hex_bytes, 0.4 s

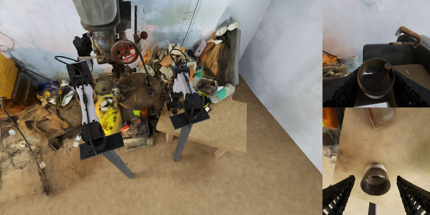R 119 1183 736, -1 100 3, 98 1 17, 91. L -461 631 985, 14 -11 98, 1 -99 -11, 60. Camera 1240, 0 84 54, 100 0 0

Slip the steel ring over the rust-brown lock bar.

7FB7FE80A80080080005D7F47F78048047F37FFCA7
